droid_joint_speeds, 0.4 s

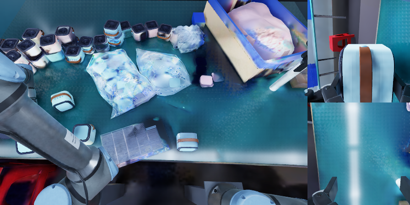R joints -97 -77 -101 -92 90 -98, 379 -479 333, 0 0 -100, 100 0 0, 88. L joints -44 -117 -105 -103 123 -71, 237 560 74, -87 -13 -47, 47 7 -88, 71. Camera 78 -3 766, 45 2 -89, 3 -100 -1

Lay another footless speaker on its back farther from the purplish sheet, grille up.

[0.00, 0.00, 0.00, 0.00, 0.00, 0.00, 0.00, 0.00, -0.01, -0.01, 0.02, 0.00, 0.00, 0.49]
